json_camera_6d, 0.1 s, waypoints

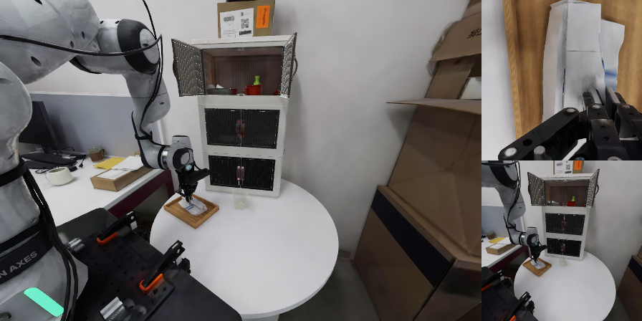R -272 206 874, 1 92 39, -56 33 -76, 9. Camera 602, 0 -92 -39
{"arm": {"position": [-0.272, 0.206, 0.874], "rotation": [0.832, 0.207, -0.515, -0.555, 0.326, -0.765], "gripper": 0.009}}

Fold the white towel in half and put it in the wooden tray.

{"arm": {"position": [-0.287, 0.224, 0.860], "rotation": [0.831, 0.220, -0.511, -0.556, 0.319, -0.767], "gripper": 0.000}}
